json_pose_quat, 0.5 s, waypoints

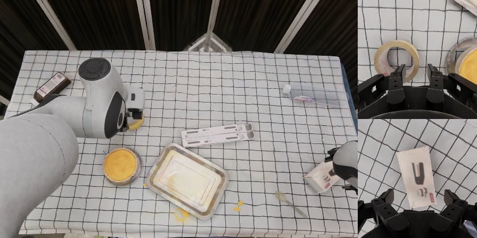R 376 -511 99, 0 2 -100, -88 -48 -1, 85. L 512 192 96, 0 -1 -100, -100 -6 0, 38. Camera 241 0 858, 36 1 -93, 6 -100 1
{"right": {"position": [0.376, -0.511, 0.099], "rotation": [0.008, -0.861, 0.509, 0.002], "gripper": 0.085}, "left": {"position": [0.512, 0.192, 0.096], "rotation": [0.001, 0.729, -0.684, 0.003], "gripper": 0.038}}

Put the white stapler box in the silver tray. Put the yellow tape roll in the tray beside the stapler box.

{"right": {"position": [0.377, -0.517, 0.094], "rotation": [0.003, -0.871, 0.492, 0.002]}}
